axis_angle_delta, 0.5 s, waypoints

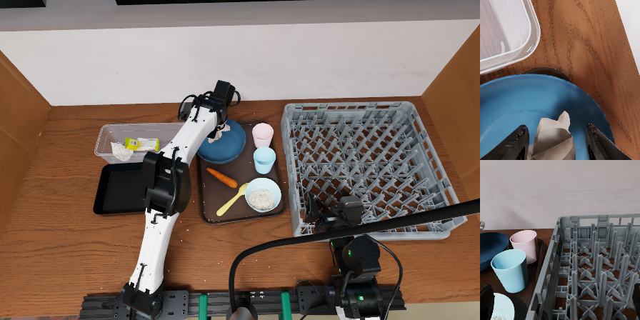R 243 -232 200, 99 9 -8, 9 -99 -7, 91. L 560 118 116, 48 32 -81, 86 -34 38, 37. Camera -13 2 849, 50 -1 -87, -3 -100 -1

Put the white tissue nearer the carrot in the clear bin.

right position: 0.0 0.0 0.0; rotation: 0.70 -0.71 -0.11 0.1
left position: -1.0 6.3 7.4; rotation: -0.54 -0.37 0.76 5.5; gripper: 3.0
